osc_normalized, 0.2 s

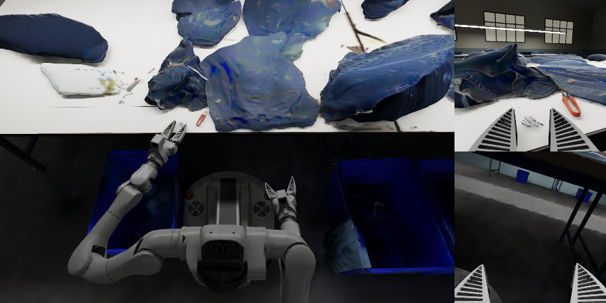R 353 -257 -163, 91 1 -41, 13 -95 27, 119. L 567 227 19, 93 -34 -11, -34 -94 0, 48. Camera -154 -37 990, 51 3 -86, 1 -100 -3

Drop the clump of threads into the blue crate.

[0.000, 0.000, 0.000, 0.000, 0.000, 0.000, -0.98, 0.025, -0.005, -0.061, 0.000, 0.000, 0.000, 0.29]
